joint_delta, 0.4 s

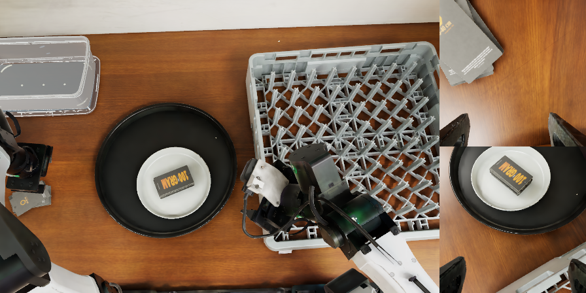R joints 27 56 47 -45 -23 -28, 201 -69 192, 30 60 -74, 89 -45 0, 78. L joints 31 101 70 -51 -1 -55, 299 421 79, 12 7 -99, 99 -11 11, 60. Camera 23 -7 900, 37 1 -93, -3 -100 -2

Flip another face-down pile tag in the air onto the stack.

R500500500500500500499 L645559531516504254499
